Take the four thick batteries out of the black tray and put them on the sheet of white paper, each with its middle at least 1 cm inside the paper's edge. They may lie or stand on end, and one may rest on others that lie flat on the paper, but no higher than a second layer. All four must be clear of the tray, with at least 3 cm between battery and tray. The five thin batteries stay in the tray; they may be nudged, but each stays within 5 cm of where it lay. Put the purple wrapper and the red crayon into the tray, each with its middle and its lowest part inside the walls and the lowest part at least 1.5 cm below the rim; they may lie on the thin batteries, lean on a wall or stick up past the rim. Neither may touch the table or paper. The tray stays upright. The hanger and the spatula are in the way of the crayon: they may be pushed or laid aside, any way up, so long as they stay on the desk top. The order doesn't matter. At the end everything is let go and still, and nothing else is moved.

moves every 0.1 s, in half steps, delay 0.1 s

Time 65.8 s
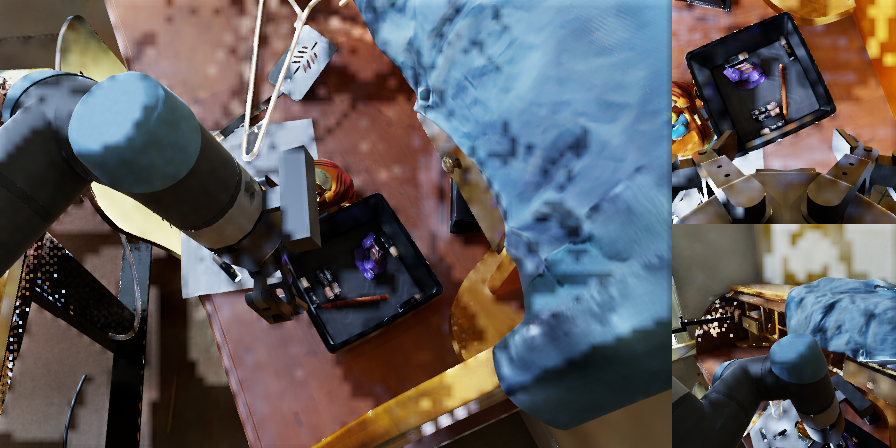C564 R488644305533594503510500400085

done
